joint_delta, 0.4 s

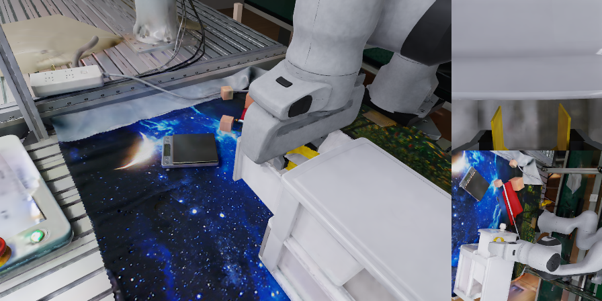R joints 3 20 7 -124 -2 143 -31, 550 109 161, -3 2 -100, 100 -3 -3, 50. Camera 841 307 453, -45 -60 -66, -83 56 6

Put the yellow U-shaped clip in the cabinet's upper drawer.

R505502494493478521512492
